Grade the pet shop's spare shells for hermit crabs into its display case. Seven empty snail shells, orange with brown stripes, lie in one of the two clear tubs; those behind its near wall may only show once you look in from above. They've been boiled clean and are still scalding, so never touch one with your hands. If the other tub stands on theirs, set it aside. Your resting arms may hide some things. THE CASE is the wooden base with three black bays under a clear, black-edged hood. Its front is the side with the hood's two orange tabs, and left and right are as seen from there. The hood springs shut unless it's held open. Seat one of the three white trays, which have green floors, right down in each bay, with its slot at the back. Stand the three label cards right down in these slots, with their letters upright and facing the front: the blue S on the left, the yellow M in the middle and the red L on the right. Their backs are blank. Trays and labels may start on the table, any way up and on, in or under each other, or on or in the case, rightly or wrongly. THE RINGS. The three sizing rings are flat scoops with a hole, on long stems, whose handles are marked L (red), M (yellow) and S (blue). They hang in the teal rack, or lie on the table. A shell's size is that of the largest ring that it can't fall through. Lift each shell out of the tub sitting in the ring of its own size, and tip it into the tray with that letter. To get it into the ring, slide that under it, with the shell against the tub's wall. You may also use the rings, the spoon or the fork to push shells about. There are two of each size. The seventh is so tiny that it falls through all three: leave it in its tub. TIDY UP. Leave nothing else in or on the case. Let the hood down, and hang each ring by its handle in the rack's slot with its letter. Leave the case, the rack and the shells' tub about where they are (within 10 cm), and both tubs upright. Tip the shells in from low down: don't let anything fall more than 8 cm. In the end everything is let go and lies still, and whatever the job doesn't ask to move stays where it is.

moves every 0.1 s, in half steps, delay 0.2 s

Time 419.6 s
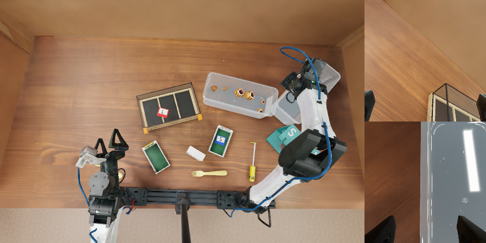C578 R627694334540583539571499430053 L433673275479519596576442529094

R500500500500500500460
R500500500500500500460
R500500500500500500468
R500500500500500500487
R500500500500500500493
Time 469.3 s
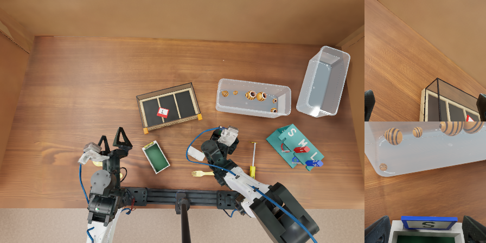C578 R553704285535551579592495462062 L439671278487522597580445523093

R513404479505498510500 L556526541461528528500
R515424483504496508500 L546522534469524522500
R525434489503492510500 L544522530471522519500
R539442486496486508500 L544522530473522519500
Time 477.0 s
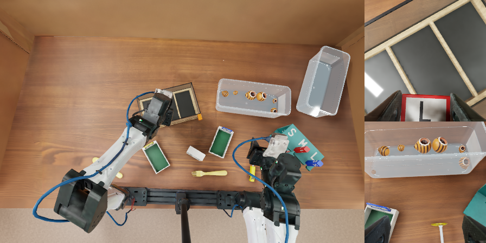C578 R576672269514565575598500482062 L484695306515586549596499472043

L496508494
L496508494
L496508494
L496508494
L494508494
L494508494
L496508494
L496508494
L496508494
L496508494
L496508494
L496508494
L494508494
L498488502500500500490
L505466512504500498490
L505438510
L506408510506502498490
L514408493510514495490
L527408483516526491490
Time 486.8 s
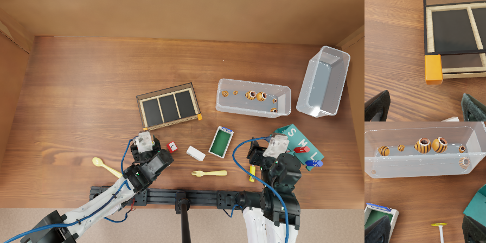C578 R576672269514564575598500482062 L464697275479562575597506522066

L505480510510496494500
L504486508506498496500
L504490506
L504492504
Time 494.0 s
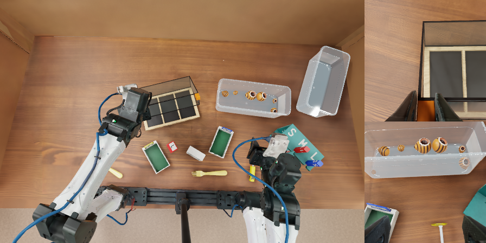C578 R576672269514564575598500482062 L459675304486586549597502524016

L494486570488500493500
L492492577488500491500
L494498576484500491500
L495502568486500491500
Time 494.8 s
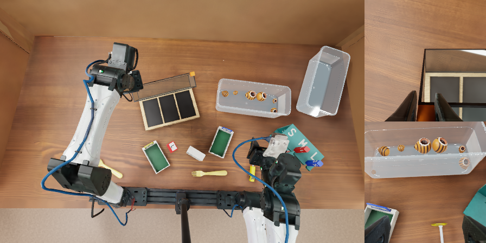C578 R576672269514564575598500482062 L453670326490594532597502525016

L506516534492502494500
L507516528494502494500
L509516522492502494500
L509516522492502494500
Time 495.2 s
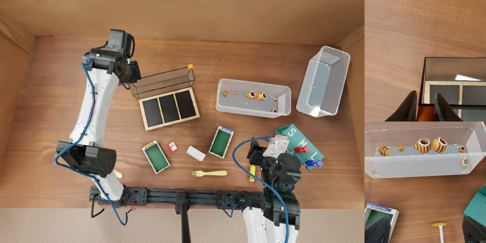C578 R576672269514564575598500482062 L451670332490596528597502525016

L509516522494502494500
L509516522494502494500
L509516522494502494500
L511516519496502494500
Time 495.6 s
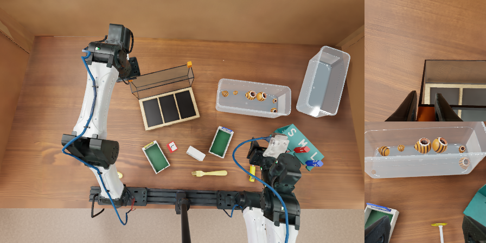C578 R576672269514564575598500482062 L450671334491596525597503525016

L511514513498502494500
L512512507498502494500
L514512503498502494500
L514512503496502494500
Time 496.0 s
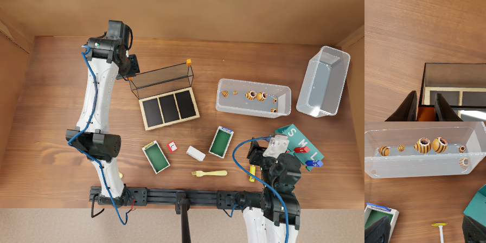C578 R576672269514564575598500482062 L450672337491597524597502525016

L514512501496502494500
L514512501498502494500
L512510499
L510510499
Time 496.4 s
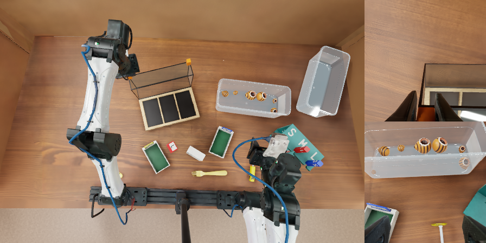C578 R576672269514564575598500482062 L450672337492597523597502525016

L510510497
L510510497
L508510498
L510510495
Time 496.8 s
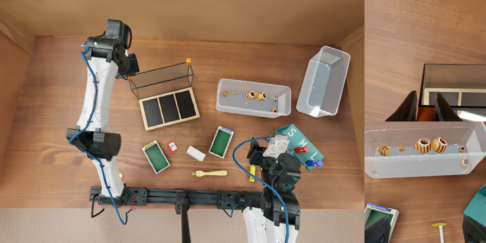C578 R576672269514564575598500482062 L450672337493597524597501525016

L510508495
L510508494
L510508494
L510508494
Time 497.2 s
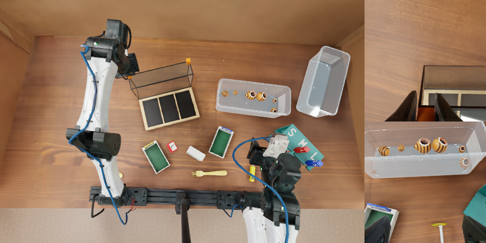C578 R576672269514564575598500482062 L450672338493597524597501525016

L508508494
R494494498498496498500 L508508494
R490490499494492494500 L510508494
R476472495489482487486 L510508494
R464454496485472481485 L510508494
R460444496483468475482 L510508494
R462444498483466471489 L510508494
R464454498482464469489 L510508494
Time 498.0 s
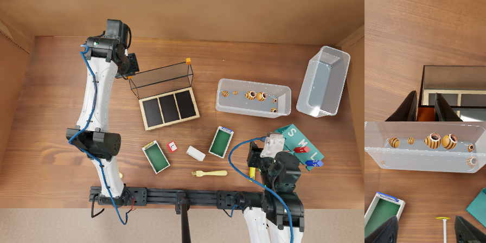C578 R570667267508570570600493496043 L450672338493597524597501525016

R464462498484464469494 L510508494
R464474496484464467495 L510508494
R464482496486464467500 L508508494
R468488496486464467500 L508508494
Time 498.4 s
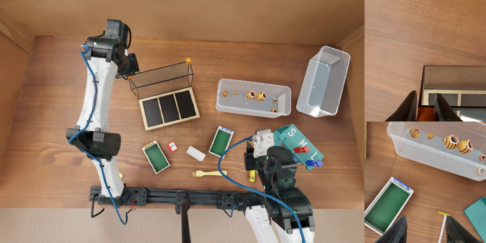C578 R563661266504576564597482516032 L450672338493597524597501525016

R468492496488464467500 L510508494
R466492496488462467500 L510508494
R466492496488462467500 L510508494
R466492496488462467500 L510508494
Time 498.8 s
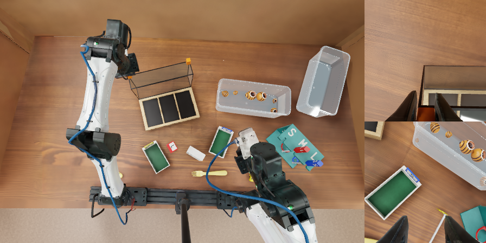C578 R556660265502582558587470539031 L450672338493597524597501525016

R466492496488462467500 L510508494
R464492496488462469500 L510508494
R464492498490460468500 L508508494
R464492498490460468500 L508508494
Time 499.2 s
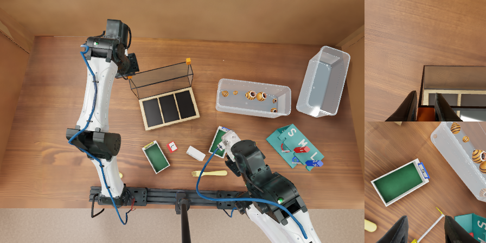C578 R548661263503587550569462562031 L450672338493597524597501525016

R464492496490460468500 L510508494
R462492496490460468500 L510508494
R462492498492458468500 L510508494
R464494498494458468500 L510508494
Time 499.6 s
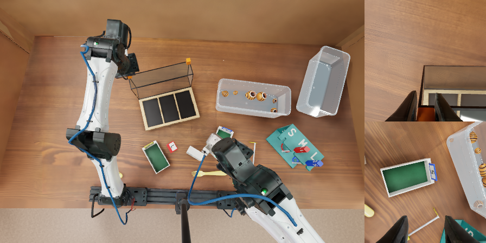C578 R542661262507590543547459578031 L450672338493597524597501525016

R464492498494456468500 L508508494
R464492496494456468500 L508508494
R464492498496456468500 L510508494
R464494498496456468500 L510508494
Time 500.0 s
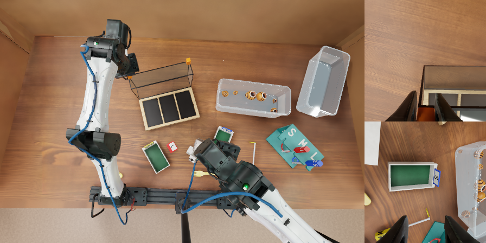C578 R536661261510591540525459588031 L450672338493597524597501525016

R464494498496456468500 L510508494
R464494498496454466500 L508508494
R464494498494454466500 L510508494
R464494498496454466500 L510508494
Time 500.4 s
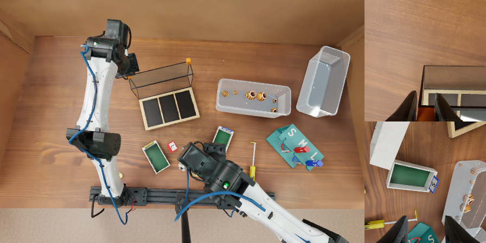C578 R529661260514591539498461592031 L450672338493597524597501525016

R462494498496454468500 L510508494
R462496498494454468500 L510508494
R462496498494454468500 L508508494
R462510498496452466500 L508508494
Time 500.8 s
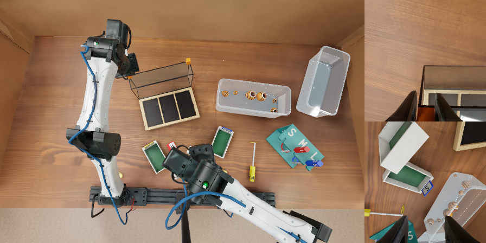C578 R522660259519590539472467590031 L450672338493597524597501525016

R462520496496452466500 L510508494
R464540496496452464500 L510508494
R462554498498452466500 L510508494
R464568498498452466500 L510508494
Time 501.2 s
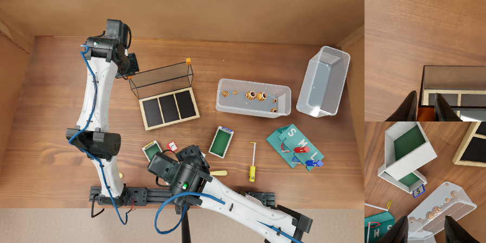C578 R516663258524589540447477582031 L450672338493597524597501525016

R474582495498454462500 L508508494
R486568495498464466500 L510508494
R490562495498468470500 L510508494
R490556497499472474500 L510508494
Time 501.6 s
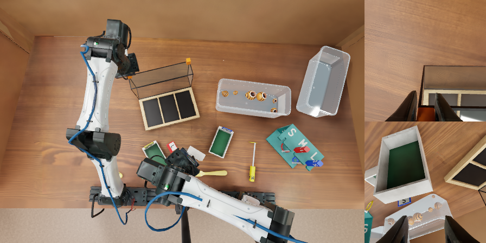C578 R509673257525586544428486568031 L450672338493597524597501525016

R492556496499472474500 L510508494
R496552496499476474500 L510508494
R502536496501482480500 L510508494
R504532496501486484500 L510508494
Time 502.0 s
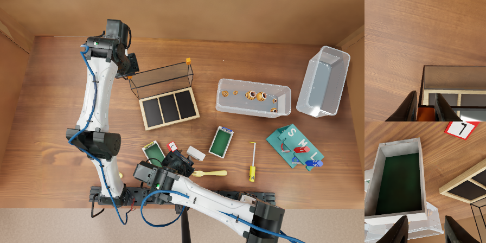C578 R506681257527585546420493559031 L450672338493597524597501525016

R506530496501490486500 L508508494
R506532498501492486500 L510508494
R508532496501492486500 L510508494
R508532496501492488500 L510508494
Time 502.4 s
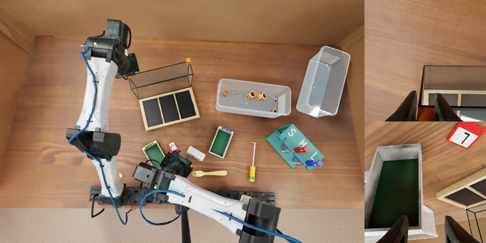C578 R505685257527584547417496555031 L450672338493597524597501525016

R508530496501492488500 L510508494
R508530496501494488500 L508508494
R510524495501494488500 L510508494
R510518495501494488500 L510508494
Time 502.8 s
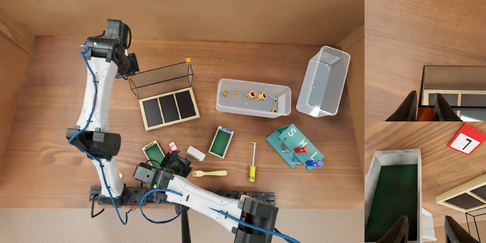C578 R504687257527584547416497554031 L450672338493597524597501525016

R510514497501494490500 L510508494
R508514498501494490500 L510508494
R510514495501496490500 L508508494
R510512495501496490500 L510508494
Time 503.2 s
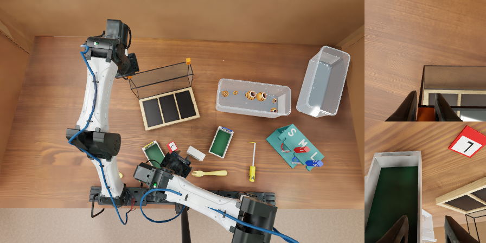C578 R504688257528584547416498554031 L450672338493597524597501525016

R508510498502496492500 L510508494
R506506500502498494500 L510508494
L508508494
L510508494
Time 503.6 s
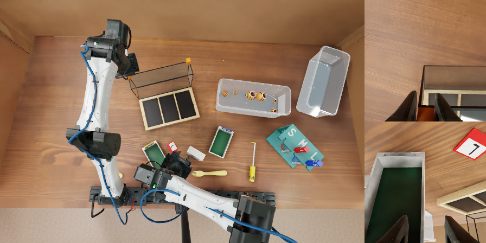C578 R505690257530582548415500552031 L450672338493597524597501525016

L510508494
L510508494
L510508494
R504504504 L510508494
R508508510500504500500 L510508494
R511518513 L510508494
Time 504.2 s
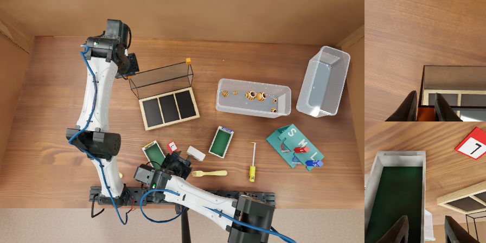C578 R506690257530582549414501552031 L450672338493597524597501525016

R511524515500502502500 L510508494
R517530517 L510508494
R519530517 L510508494
R515522515 L510508494
